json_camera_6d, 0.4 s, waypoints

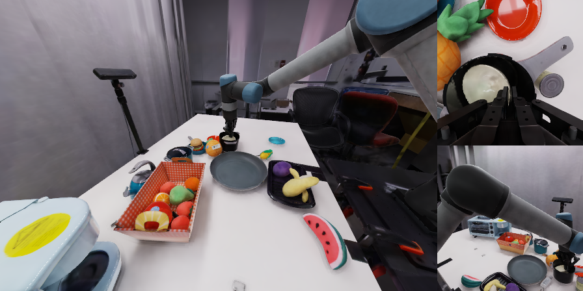R 70 -65 786, 10 78 62, 51 -57 64, 5. Camera 427, 0 -86 -50
{"arm": {"position": [0.070, -0.065, 0.786], "rotation": [-0.854, -0.249, 0.458, 0.511, -0.572, 0.642], "gripper": 0.005}}

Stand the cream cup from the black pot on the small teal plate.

{"arm": {"position": [0.082, -0.130, 0.770], "rotation": [-0.854, -0.257, 0.452, 0.495, -0.133, 0.859], "gripper": 0.000}}
